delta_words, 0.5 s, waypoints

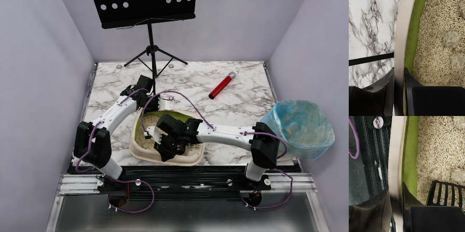R -55 832 252, -62 75 -24, 7 35 93, 13. L -97 829 506, 49 82 29, -1 33 -94, 12. Camera 950, 0 88 48, 100 0 0

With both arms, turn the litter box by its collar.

R right 111 down 12 away 7 tipaway 4 ccw 37 tipright 10 close 4 L left 31 down 7 near 63 tipnear 2 ccw 34 tipright 1 close 5
